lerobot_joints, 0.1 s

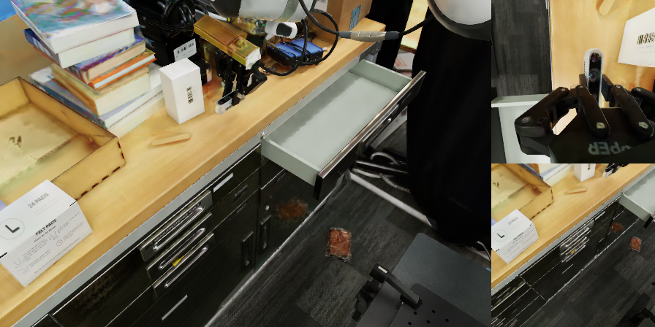R joints -14 28 -2 -97 20 128 61, 672 -133 409, 12 24 -96, 99 1 13, 22. Camera 165 355 935, 47 -50 -73, -73 -69 0
{"j1.pos": -13.7, "j2.pos": 27.6, "j3.pos": -2.2, "j4.pos": -97.5, "j5.pos": 19.5, "j6.pos": 127.8, "j7.pos": 60.6, "grip.pos": 26}

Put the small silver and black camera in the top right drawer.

{"j1.pos": -13.3, "j2.pos": 27.0, "j3.pos": -2.7, "j4.pos": -96.9, "j5.pos": 19.0, "j6.pos": 125.5, "j7.pos": 62.0, "grip.pos": 0}
